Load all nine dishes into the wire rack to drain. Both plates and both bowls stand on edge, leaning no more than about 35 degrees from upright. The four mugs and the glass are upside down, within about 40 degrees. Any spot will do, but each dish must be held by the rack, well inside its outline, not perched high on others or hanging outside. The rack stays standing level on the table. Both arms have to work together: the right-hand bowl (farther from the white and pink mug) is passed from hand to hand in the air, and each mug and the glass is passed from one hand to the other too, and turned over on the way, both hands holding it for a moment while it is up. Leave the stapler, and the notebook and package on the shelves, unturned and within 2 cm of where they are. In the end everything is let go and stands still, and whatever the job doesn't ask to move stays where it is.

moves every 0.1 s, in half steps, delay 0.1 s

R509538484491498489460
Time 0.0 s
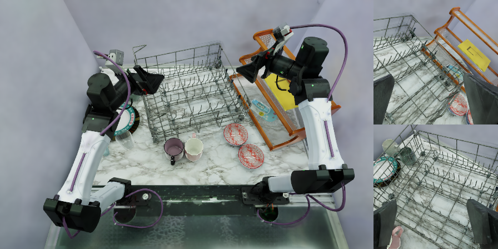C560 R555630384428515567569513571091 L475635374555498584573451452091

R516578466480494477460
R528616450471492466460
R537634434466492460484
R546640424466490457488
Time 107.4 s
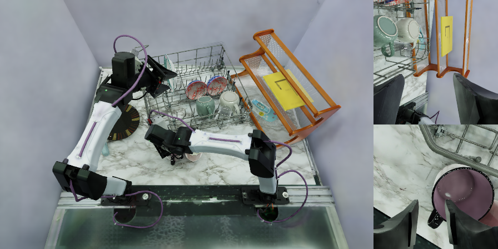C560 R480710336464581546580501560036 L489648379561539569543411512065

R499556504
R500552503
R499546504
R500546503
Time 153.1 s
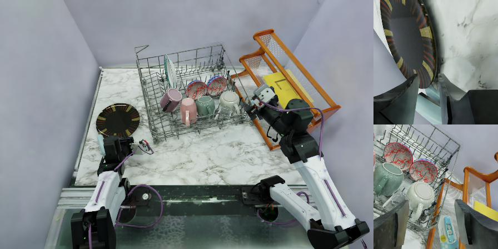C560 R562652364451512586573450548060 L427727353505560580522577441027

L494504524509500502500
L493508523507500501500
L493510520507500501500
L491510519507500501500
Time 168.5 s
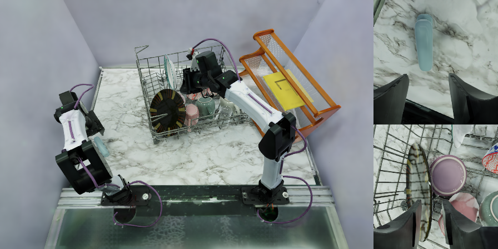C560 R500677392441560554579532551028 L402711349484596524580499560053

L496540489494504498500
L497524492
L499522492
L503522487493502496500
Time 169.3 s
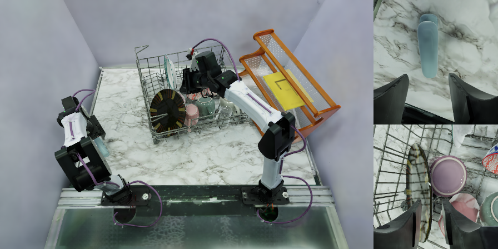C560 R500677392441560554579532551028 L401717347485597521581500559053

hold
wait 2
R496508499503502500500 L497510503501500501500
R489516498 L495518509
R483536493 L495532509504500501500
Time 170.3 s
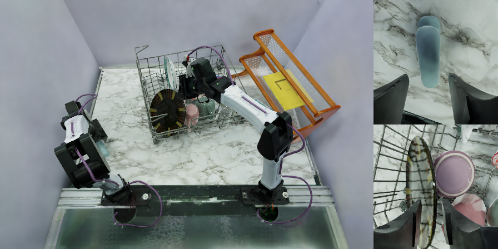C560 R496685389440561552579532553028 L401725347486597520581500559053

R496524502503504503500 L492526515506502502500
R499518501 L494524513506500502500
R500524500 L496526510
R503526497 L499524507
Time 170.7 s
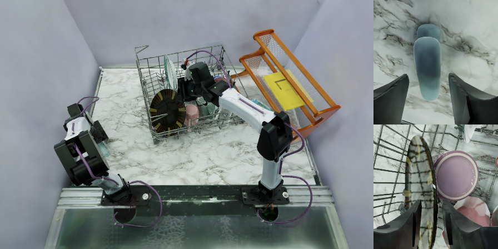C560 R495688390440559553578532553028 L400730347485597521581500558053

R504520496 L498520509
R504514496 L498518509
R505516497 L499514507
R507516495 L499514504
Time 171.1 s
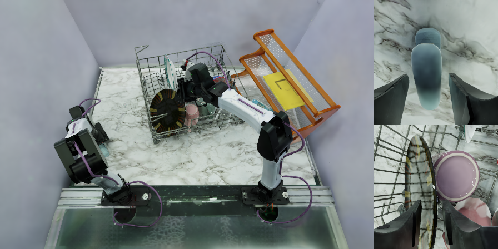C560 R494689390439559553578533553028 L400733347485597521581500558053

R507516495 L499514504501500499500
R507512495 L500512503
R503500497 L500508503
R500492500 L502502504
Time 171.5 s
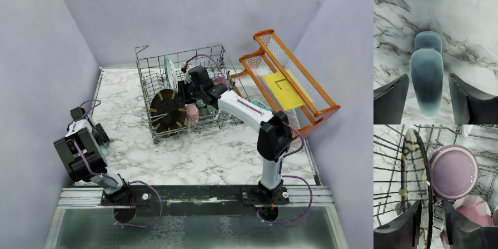C560 R495692389441561553579532552028 L400735347485597520581500558053

R500488500 L500500506
R501490499 L502500504
R501492499 L502500504
R501492499
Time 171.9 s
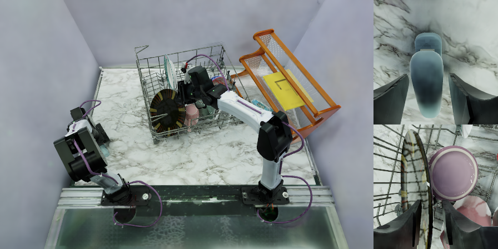C560 R495692389441560554580532551028 L400735347485597521581500558053

R501490499
R501490499
R501492499
R501496499
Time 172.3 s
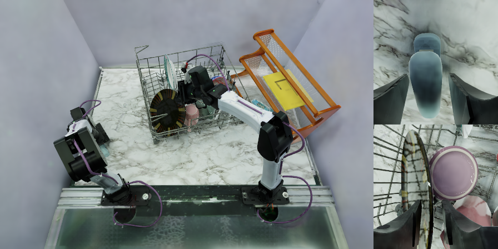C560 R495691389441560554579532551028 L400735348485597521581499558053

hold
hold
hold
R500504500
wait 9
R500502500499500499472 L500500500500500500469
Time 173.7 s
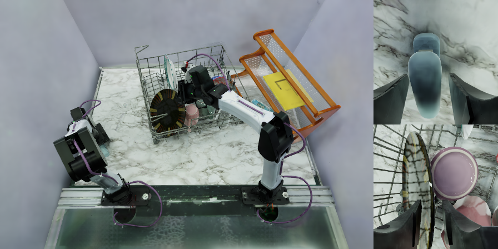C560 R495690389441559554579532552028 L400736348486597521581499558053

R500504500499500499472 L500500500500500500469
R503496500497500497483 L501500501500506500478
R508492499498500493495 L502500504500510500495
R510476501498500493495 L505498507500518500495
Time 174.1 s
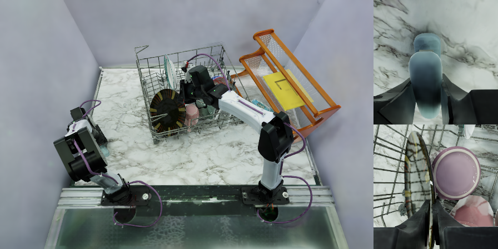C560 R495690389440559554579534551007 L400736348486597521582499558029

R511462502500500494495 L505498510500522500495
R512452508 L508498512500526500505
R508448512 L506498514500526500500
R505450515 L506498514500522500500
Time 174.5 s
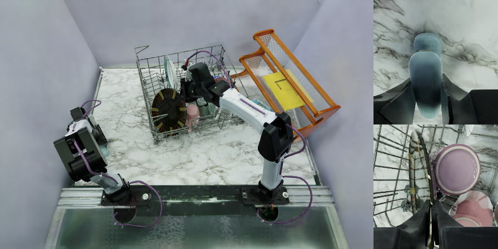C560 R496686387442562552580533550006 L400736348487597522585500552029

R504454520507498501496 L505498515500520500500
R500458521507498504496 L505498515501518499500
R497456524507498507496 L505498515501516499500
R494454524507498507496 L506498514501516499500
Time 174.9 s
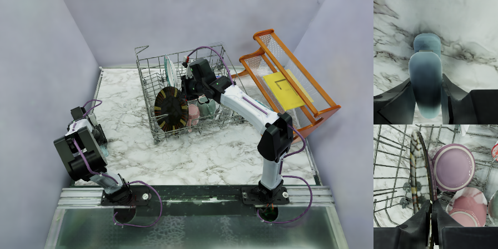C560 R498683387444564552581531550006 L400736348488597523589500546029

R492452525508500509496 L506498514503514500500
R490448526509500511496 L506498514503512500500
R489448525511500512496 L506498514503510500500
R487450523511498512496 L505498512501510499500
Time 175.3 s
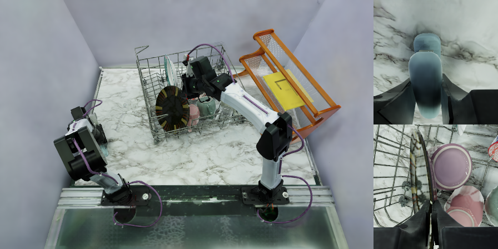C560 R499682388445566551582530549006 L401736349489597523590500543029

R484454524512498513496 L505498512501508499500
R484454524512498513496 L505498512501508499500
R483456522512498513496 L505498512
R483456522512498513496 L505498510
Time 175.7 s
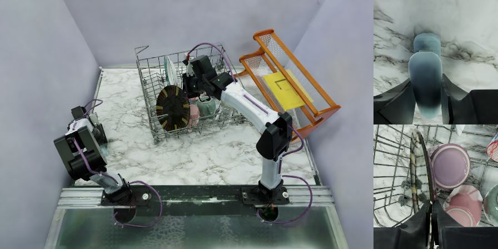C560 R499682388445566551582529549006 L401736349490597523591500541029

R483458522512498513496 L502498507
R486464519511498512496 L502498504
R485474514508498509496
R489484509505498507496
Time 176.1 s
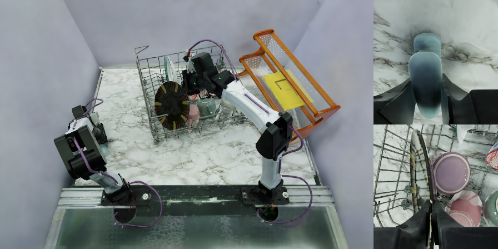C560 R498678390443563553581530551006 L401736350490597524592500539029

R492492503
R496498502
hold
hold
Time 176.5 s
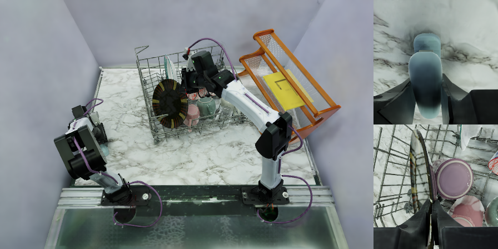C560 R497676391441560554579532552006 L401736350491597524592499539029

hold
hold
R510488495500506500496 L497498500500498503524
R516472491500512497496 L497498500500498503524
R523450486503516497496 L497500500500498503519
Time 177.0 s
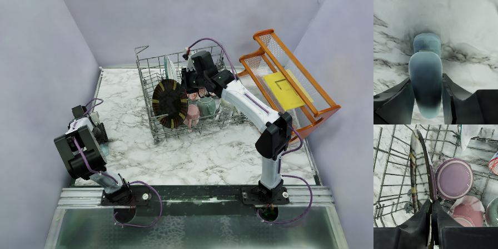C560 R497676391441560554579532552006 L402736350491597524592499539042

R529428483504520498496 L496500499
R541406481508524499496 L494500498
R549388474511526499496 L496500496
R564372474518528497496 L499490492497498500500
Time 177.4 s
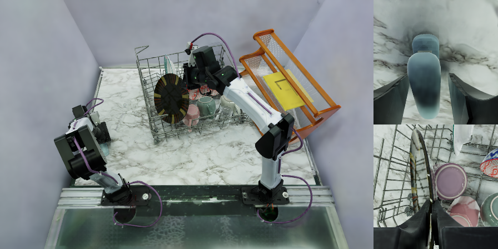C560 R499669393445559560583529547006 L402736351491597525592499539052

R578356475525530496496 L503480484493498499500
R592346483535534494496 L503464484493500499500
R604342491542538489496 L502446486
R604346507553542485496 L502434489
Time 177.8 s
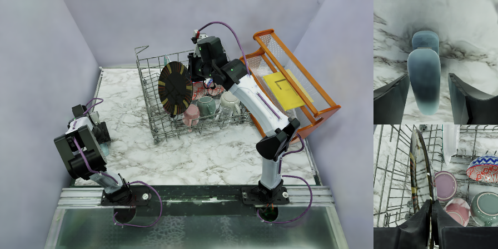C560 R506653393453552571588524541006 L402734350492597523592498539052

R596352521558546482496 L501430487
R579376538561548479496 L505432483
R561386554562550478496 L507434480494498498500
R528414573562548478496 L513434479494500498500
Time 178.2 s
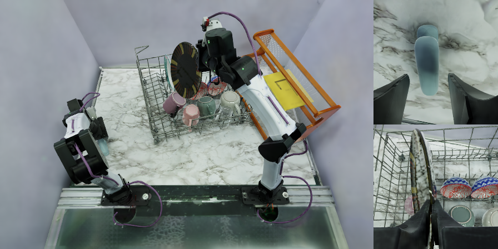C560 R515637397469537588595508530006 L401724351491597524592499539052

R501442586559548475496 L514434481494500498500
R466484593554542476496 L516432482
R443518591544538475496 L517432483496500499500
R431538572537530479496 L518436486
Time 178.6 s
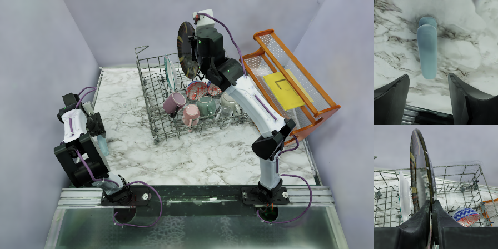C560 R512632410487515598599491515006 L402715351491597524592498539052

R427542555533524484496 L516440485497500500500
R440536532528518490496 L512450487
R449528516525512496496 L509458487499498501500
R477524501518512497496 L509470487
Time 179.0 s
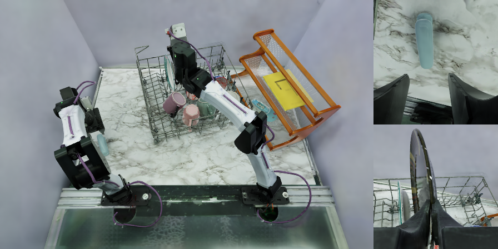C560 R498646420493505600597479508006 L403707352491596525592498539052

R496532496511510496496 L506480487
R507528495505510497496 L505486488
R509516492503508497496 L502488489
R512492487504508498496 L501488490
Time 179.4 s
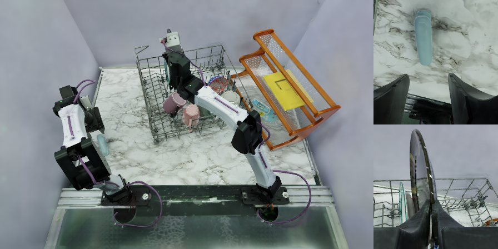C560 R494652421494501600597476506006 L404706352491596525592498540052

R513486488504508501496 L501488490
R512490487501508499496 L501488493
R512496487500506497496 L501490496
R511496488500506497496 L500496497
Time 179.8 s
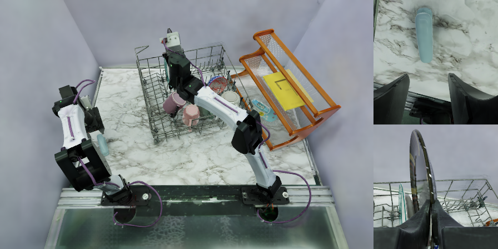C560 R495651421496499600597477504006 L404705351490596525592499540052

R508494488
R509482490
R508474491
R508474494
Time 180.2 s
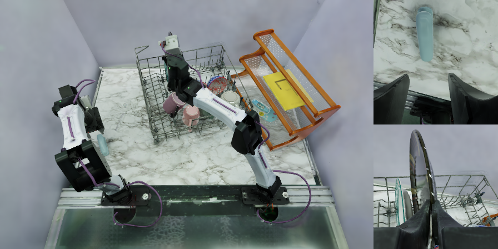C560 R495654420498501600597475502006 L404704350490596525592499540052

R508474494
R507478495
R504486498
hold
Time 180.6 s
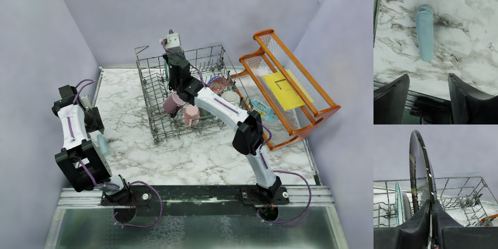C560 R496650420498499600597476502006 L404704350490596525592499540052

R497508503
R496512504
R496512504
R496512504
R496512504
R497512503
R497512503
R497512503
R497512503
R497510503
R496520502501500499496
R496528502501502499496
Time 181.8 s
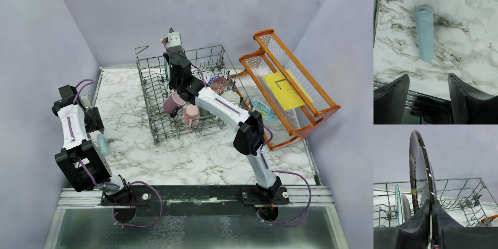C560 R496649419498498600597477502006 L404704350490596525592499540052

R491556508501502496496
R485570511500502494496
R484564512
R478578515500502497496
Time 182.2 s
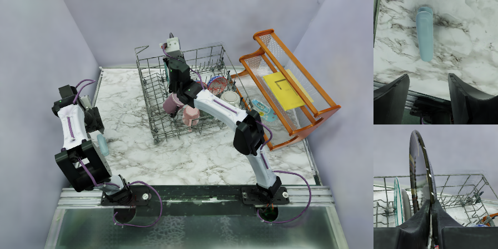C560 R496656420498499600597475501006 L404704350490596525592499540052

R474590517497500497496
R473600519494500495496
R477584514494500495496
R487574512494500498496
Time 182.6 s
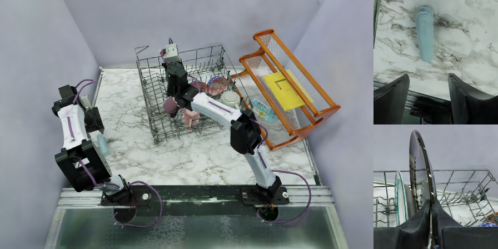C560 R494665422499500600597474501006 L404704350490596525592499540052

R494562510495500503496
R496554510496500507496
R495550512496500507496
R495550512496498507496
